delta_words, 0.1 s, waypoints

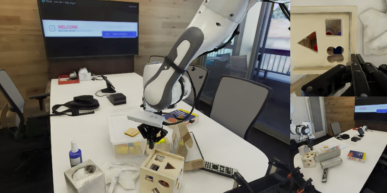R 35 456 650, -1 100 -4, -88 1 47, 4. Camera 643, 1 34 94, 100 -2 0

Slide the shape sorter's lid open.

R right 9 down 8 near 22 tipaway 2 ccw 2 close 3
